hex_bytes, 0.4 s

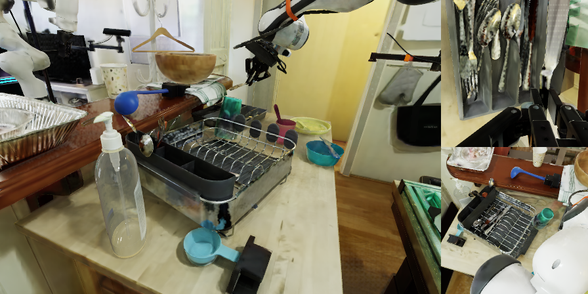R 139 192 1068, -37 87 32, -74 -48 47, 11. Camera 380, 2 44 90, 100 -4 0

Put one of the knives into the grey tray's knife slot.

82B829A8E800800800FFF
